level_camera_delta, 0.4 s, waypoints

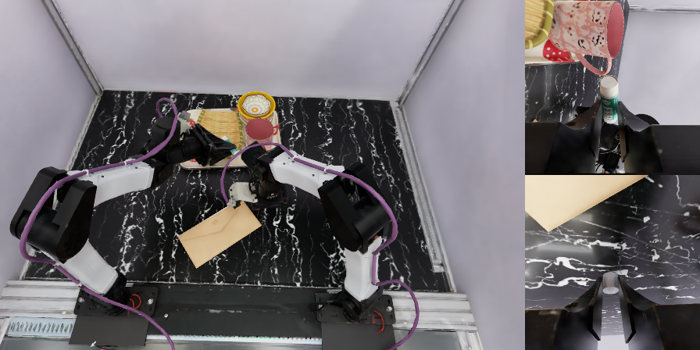R 67 844 413, -4 100 3, -19 -4 98, 19. L -76 712 519, 72 36 59, 33 -93 16, 19. Camera 870, 2 86 52, 100 -2 0

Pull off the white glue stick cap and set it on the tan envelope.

R505506490497496495481 L500470513466492465481
